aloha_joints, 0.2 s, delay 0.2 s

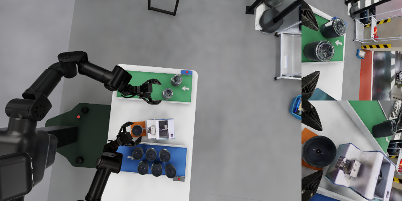R joints -57 -15 85 -92 -83 29 -46, 466 154 65, 57 43 -71, 60 -80 0, 94. L joints -17 55 -15 -101 73 36 32, 599 403 154, 81 10 -57, 13 -99 1, 94. Camera 542 259 1283, -2 8 -100, 99 11 -1
[-0.289, 0.964, -0.261, -1.763, 1.282, 0.623, 0.558, 1.00, -0.989, -0.266, 1.476, -1.604, -1.449, 0.514, -0.806, 1.00]

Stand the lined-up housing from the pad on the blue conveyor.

[-0.293, 0.960, -0.265, -1.756, 1.275, 0.622, 0.554, 1.00, -0.983, -0.262, 1.476, -1.602, -1.449, 0.509, -0.814, 0.57]
